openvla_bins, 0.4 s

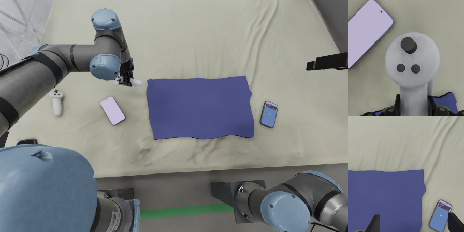R 386 -130 388, -9 -18 98, 99 -7 8, 87. L -210 -166 719, -4 35 94, 15 -92 35, 35. Camera 756, 4 -35 -94

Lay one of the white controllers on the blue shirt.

128 128 128 128 128 128 255 208 137 155 128 128 128 0
